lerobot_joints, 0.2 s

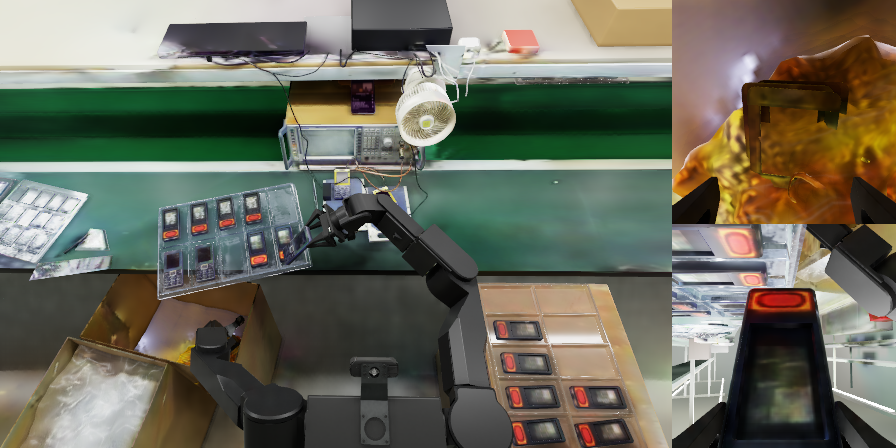R joints -84 2 69 -50 89 -58 -51, 488 163 898, -23 85 -48, -97 -26 0, 53. L joints 40 -38 -94 19 46 -32 -12, 375 525 316, 13 9 -99, -67 -73 -15, 67. Camera -123 48 1860, 56 3 -83, 2 -100 -3
{"right_j1.pos": -83.9, "right_j2.pos": 2.1, "right_j3.pos": 69.3, "right_j4.pos": -49.8, "right_j5.pos": 88.9, "right_j6.pos": -58.3, "right_j7.pos": -50.6, "right_grip.pos": 53, "left_j1.pos": 40.3, "left_j2.pos": -38.4, "left_j3.pos": -93.8, "left_j4.pos": 18.7, "left_j5.pos": 46.4, "left_j6.pos": -31.8, "left_j7.pos": -11.6, "left_grip.pos": 67}

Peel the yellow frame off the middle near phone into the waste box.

{"right_j1.pos": -83.9, "right_j2.pos": 2.1, "right_j3.pos": 69.3, "right_j4.pos": -49.8, "right_j5.pos": 88.9, "right_j6.pos": -58.3, "right_j7.pos": -50.6, "right_grip.pos": 42, "left_j1.pos": 40.3, "left_j2.pos": -38.6, "left_j3.pos": -93.7, "left_j4.pos": 19.3, "left_j5.pos": 46.5, "left_j6.pos": -31.5, "left_j7.pos": -11.9, "left_grip.pos": 68}
